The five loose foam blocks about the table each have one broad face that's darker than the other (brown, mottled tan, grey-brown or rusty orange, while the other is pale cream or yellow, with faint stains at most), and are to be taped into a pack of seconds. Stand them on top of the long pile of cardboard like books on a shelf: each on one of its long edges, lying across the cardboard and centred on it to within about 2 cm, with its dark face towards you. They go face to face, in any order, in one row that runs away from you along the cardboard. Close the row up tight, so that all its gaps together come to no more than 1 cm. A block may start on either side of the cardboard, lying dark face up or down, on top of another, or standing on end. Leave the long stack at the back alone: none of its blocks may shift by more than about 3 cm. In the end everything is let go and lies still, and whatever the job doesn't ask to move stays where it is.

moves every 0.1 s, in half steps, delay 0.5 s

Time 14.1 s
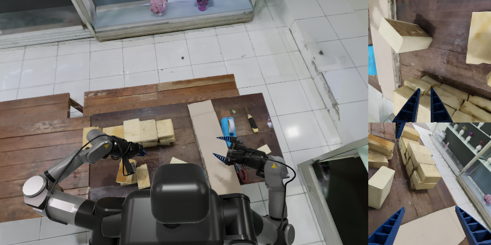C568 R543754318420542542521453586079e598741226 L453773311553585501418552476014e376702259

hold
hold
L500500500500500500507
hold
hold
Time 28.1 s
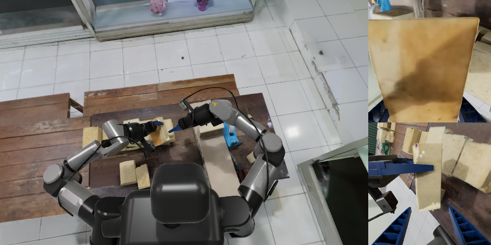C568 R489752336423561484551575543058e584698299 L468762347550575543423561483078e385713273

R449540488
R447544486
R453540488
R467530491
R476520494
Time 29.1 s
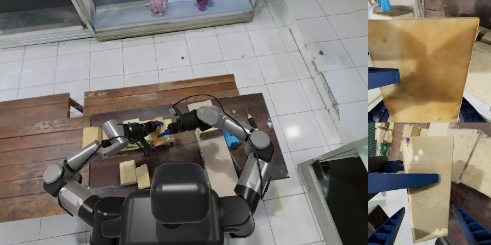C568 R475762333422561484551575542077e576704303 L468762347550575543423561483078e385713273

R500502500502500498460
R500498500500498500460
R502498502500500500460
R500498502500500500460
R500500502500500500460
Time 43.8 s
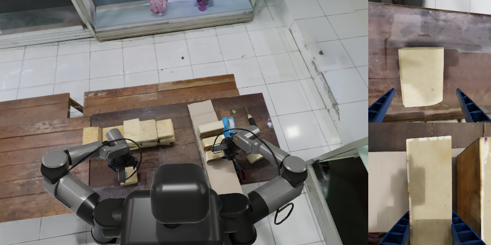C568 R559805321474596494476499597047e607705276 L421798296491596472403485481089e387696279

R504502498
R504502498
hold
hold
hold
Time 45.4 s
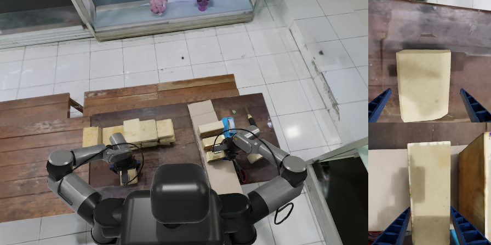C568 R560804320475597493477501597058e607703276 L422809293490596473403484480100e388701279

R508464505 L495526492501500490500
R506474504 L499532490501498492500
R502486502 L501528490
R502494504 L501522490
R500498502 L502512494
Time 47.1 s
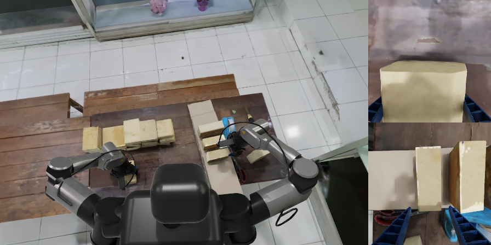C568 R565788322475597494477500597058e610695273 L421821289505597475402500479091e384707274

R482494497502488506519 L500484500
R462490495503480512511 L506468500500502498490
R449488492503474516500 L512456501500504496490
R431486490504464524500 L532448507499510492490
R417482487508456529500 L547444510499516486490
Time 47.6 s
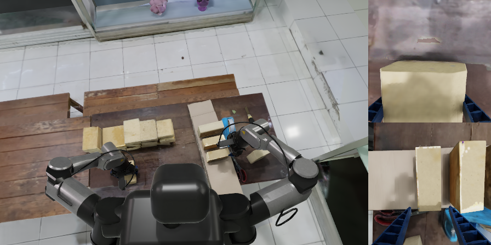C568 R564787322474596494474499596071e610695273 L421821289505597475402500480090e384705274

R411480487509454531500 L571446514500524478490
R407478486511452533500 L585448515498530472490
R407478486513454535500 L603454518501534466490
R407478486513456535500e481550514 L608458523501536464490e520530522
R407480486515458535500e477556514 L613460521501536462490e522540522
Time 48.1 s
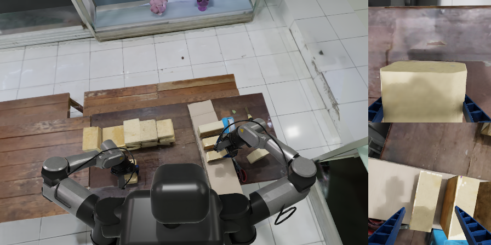C568 R550784320461591489449489585077e609698275 L428811290511596474401507487090e384702274

R405480488517460538500 L613460519503534460490
R409478486517462538500 L607462517503532458490
R411478487519464538500 L603462517503530460490
R425482488515472533500 L587470513505524466490
R439486489512478527500 L573474512504520470490e529540512
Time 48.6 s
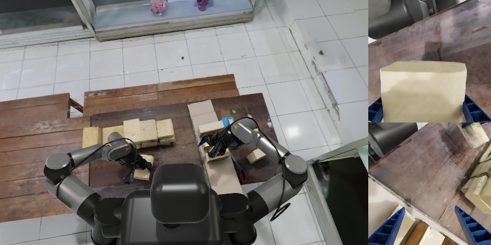C568 R526777317441578479426459554077e604707280 L454799295531590468409537518090e388704279

R458492495508484519500 L548482508502514480490e521532508
R470494496505490512500 L534488503501508486490
R486498499502496506500 L514494501500504494490
R496500498
R500500500
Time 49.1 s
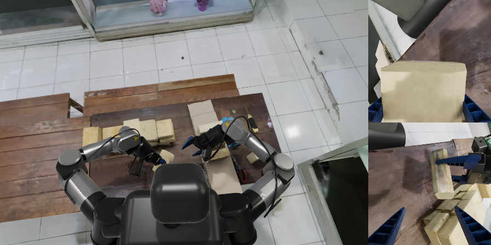C568 R506772314428562471431431522077e598717283 L478791299550578462434562541090e395712284

hold
hold
R490508495
R481516490
R463530481
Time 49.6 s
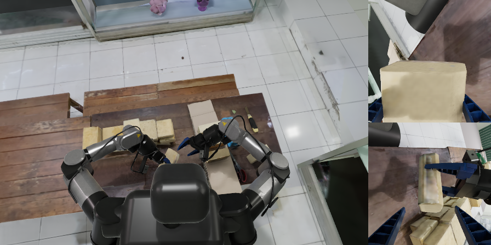C568 R502772314426559469434427518077e595720285 L482789300553575461439566544090e397716285

R452540476502500500500
R452540474
R456538474
R467528483
R477520486
R490510495
R498506496
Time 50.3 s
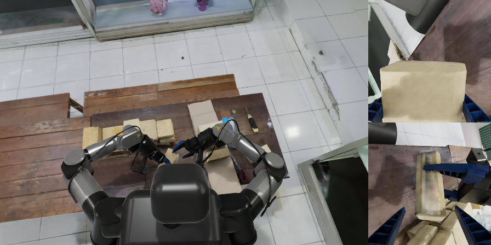C568 R494779310425559470435426517077e592724285 L482789300553575461439566544090e397716285

R502502500
hold
R502502500500500498460
R502502500500500498460
R500500500500500500460
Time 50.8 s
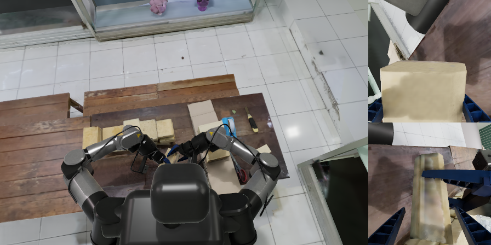C568 R488782308425559470435426517077e589727285 L482789300553575461439566544090e397716285

R500500500500500500460
R500500500500500500460
R500500500500500500460
L500500500500500500514
L500500500500500500512
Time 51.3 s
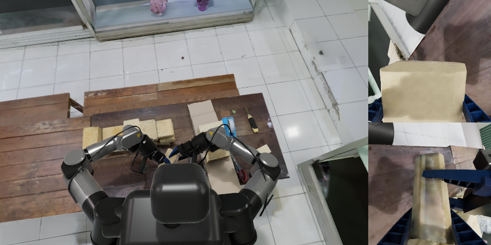C568 R489783308426559470434427517048e589727285 L482789300553575461439566544090e397716285

R502502498 L496496502500500500510
R504504498 L492490505
R510506495498500500490 L483480513
R517504493496502498490 L479472516
R535490491490510495490 L472462522
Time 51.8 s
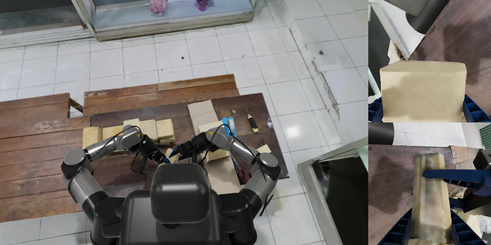C568 R489783308426560470434427517048e589727285 L482789300553575461439566544100e397715285

R549474488485514493490 L468456525
R575462488477522488490 L468460527
R591450491471530484490 L474464522
R611452491468536479490 L481474516
R621454490464538479490e565432437 L485482513
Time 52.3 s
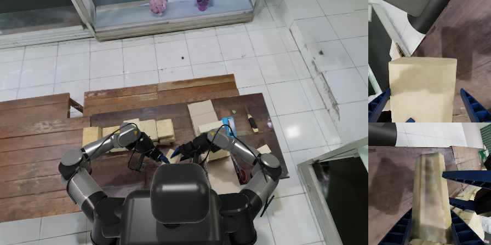C568 R492782307426560470434428521047e593724283 L479783302553575460440567544101e396713285

R629476489462542479490e556438430 L494490505e500476506
R631494489462546479490 L498496504e502476506
R632524485462546479490 L500502504
R629542489464544479490 L500502504
R619562488465542481490 L500502504
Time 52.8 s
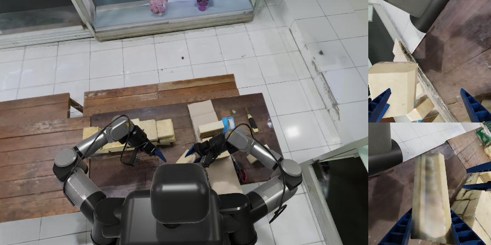C568 R516771304427563473435449557047e607711273 L473775307553575460439566544101e394708285

R609574491469540481490
R585580493475532486490
R564580499481524490490e495548494 Le502484504
R536572503488514495490e490556501 Le503482506
R519560508494510498490
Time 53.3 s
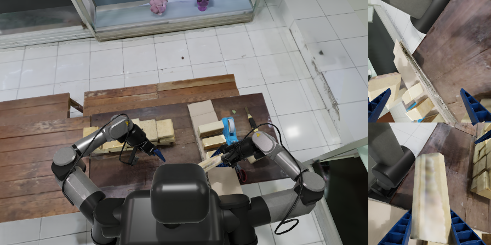C568 R548777302429568480459483589047e615701261 L472774307553575460439566544101e394705286

R505542508496506500490
R499530508
R495516508
R498510504
R498504502
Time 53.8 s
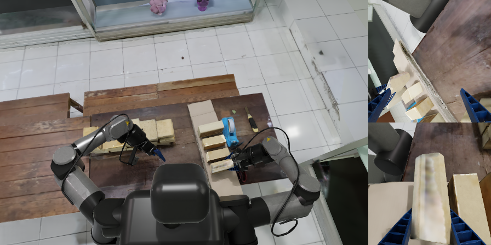C568 R563795302432571484476499597047e615707259 L472774307553575461439566544101e394703286

hold
hold
hold
R498500500500498500514
R498500500500498500513
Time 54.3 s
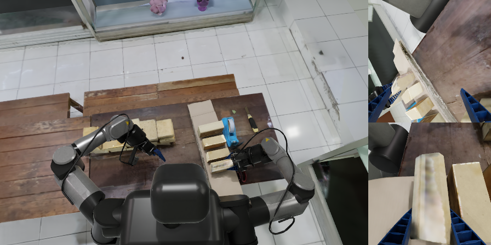C568 R563799303431571484477500597047e613711261 L472775307553575461439566544101e394703286

R506492502500500500511
R514486503
R527472508500504500500
R535462511498506500500
R539456513492518499500
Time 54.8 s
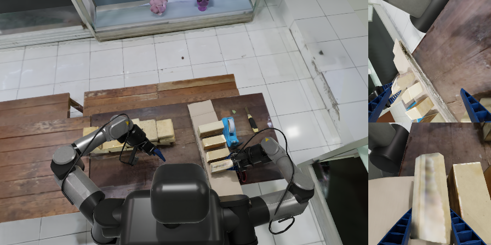C568 R563799303431571483476500597058e613711261 L472775307553575461439566544101e394703286

R537454517486530499500
R531460517478542500500
R523468516474554502500
R515476515470564502500
R509482511466568503500
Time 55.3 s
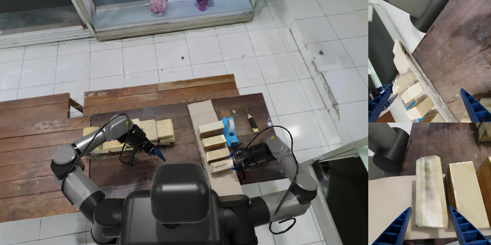C568 R569792305430570486483503598059e614707259 L472775307553575461439566544101e394703286

R507486513465568505500
R507490513465570505500
R509494517465570505500
R511498515465570507500
R512502519469572506500
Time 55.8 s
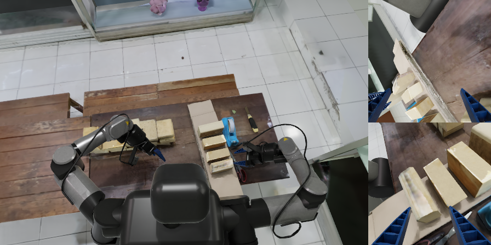C568 R573783311426567509538530587059e617696254 L472775307553575461439566544101e394703286

R514506519472574504500
R514510519474574502500
R517514517474574500500
R519518514476572496500
R519520510479572492500
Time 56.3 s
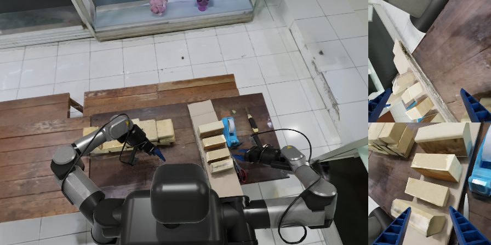C568 R575782318436568534576551540059e617685251 L472775307553575461439566544101e394703286

R514520497479558488500
R506502504495540490500
R514506503495548484500
R527508490491558469500
R522502480487560463500
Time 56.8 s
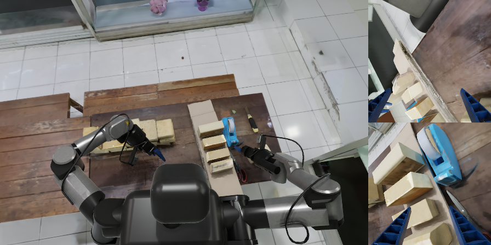C568 R582786323470580551581550470059e616677251 L472775307553575461439566544101e394703286

R526488474490554453500e502642524
R531480466490552445500e483670541
R529474460492544445500e468656552
R525468462494538447500e455632561
R512472473495526461500e461572563
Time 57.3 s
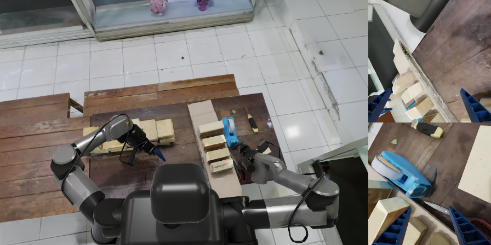C568 R590789321514586549566529431059e616687253 L472775307553575461439566544101e394703286

R501482490498512478500
R502490502501502490500
R505490508502498494500
R502496502
hold
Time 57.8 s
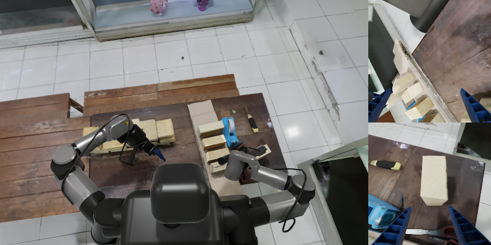C568 R597784312561573531545501411059e612711262 L472775307553575461439566544101e394703286

hold
hold
hold
R510508505500500500521
R517516509500500500521
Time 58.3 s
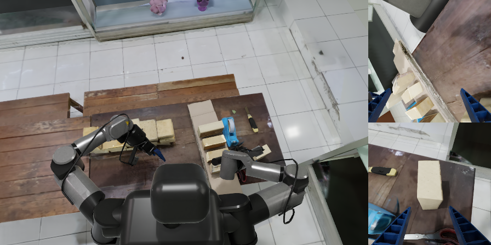C568 R598783313563571531545500410059e610710269 L472775307553575461439566544101e394703286

R533532513498500498512
R543546518
R547548516e502496498
R545544514e500496500
R539534515
R535532515
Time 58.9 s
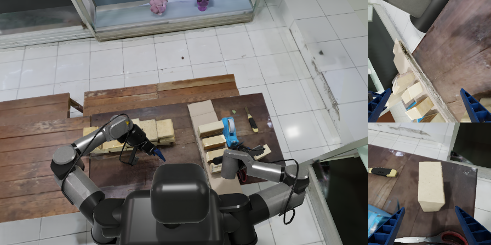C568 R602787316563571532545500411079e610709268 L472775307553575461439566544101e394703286

R525526508
R516518503
R506510500
R502506498
R498504498
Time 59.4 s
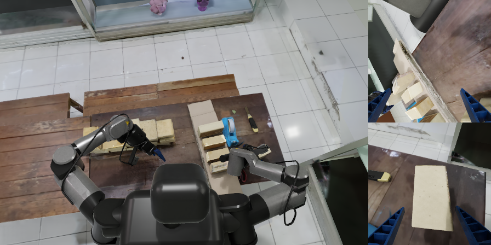C568 R611796320564571532545500411079e611709268 L472775307553575461439566544101e394703286

R498504498
hold
hold
hold
hold
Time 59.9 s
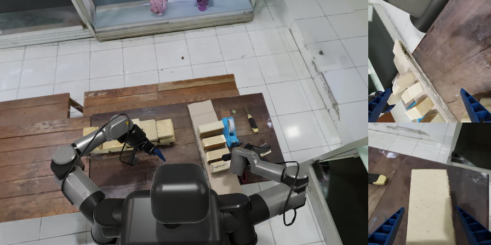C568 R613798320564570531545499411079e611710267 L472775307553575461439566544101e394703286

R500500500502500500460
R500498500502500500460
R498500498500500500460
R500498500500500500460
R500498500500500500460
R500498502500500500460
hold
